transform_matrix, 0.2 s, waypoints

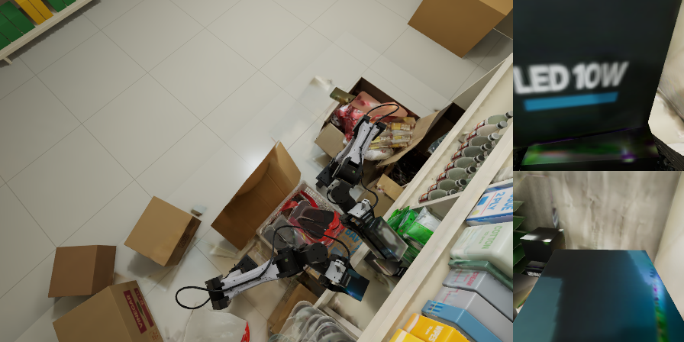R 280 -85 730, 97 20 -13, 20 -98 2, 65. L 224 97 719, 98 -15 -14, -15 -99 -3, 60. Camera -10 -227 1640, -21 22 -95, 73 69 0
right matrix: 0.126 0.204 0.971 0.280 0.042 -0.979 0.200 -0.085 0.991 0.015 -0.132 0.730; gripper: 0.065
left matrix: 0.136 -0.152 0.979 0.224 -0.054 -0.988 -0.146 0.097 0.989 -0.033 -0.142 0.719; gripper: 0.060

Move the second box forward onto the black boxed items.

right matrix: 0.127 0.202 0.971 0.280 0.042 -0.979 0.198 -0.085 0.991 0.015 -0.132 0.730; gripper: 0.060
left matrix: 0.126 -0.164 0.978 0.200 -0.045 -0.986 -0.160 0.150 0.991 -0.024 -0.132 0.741; gripper: 0.055
